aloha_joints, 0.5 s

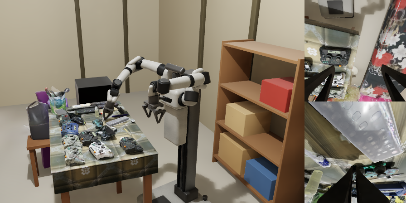R joints -97 69 -95 -111 -29 -18 -57, 446 -252 34, 31 -18 -93, 48 88 -1, 5. L joints -112 58 -93 -69 31 -89 -100, 390 271 211, 0 0 -100, -1 100 0, 89. Torso joints 519. Base. Camera 1159 1435 816, -51 -79 -34, -84 55 0
[-1.950, 1.011, -1.620, -1.206, 0.544, -1.561, -1.737, 0.99, -1.695, 1.209, -1.660, -1.933, -0.514, -0.317, -1.001, 0.06, 0.519, 0.000, 0.000, 0.000]

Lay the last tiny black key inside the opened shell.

[-1.950, 1.011, -1.620, -1.206, 0.544, -1.561, -1.737, 0.99, -1.750, 1.049, -1.572, -1.956, -0.265, 0.083, -1.269, 0.00, 0.519, 0.000, 0.000, 0.000]
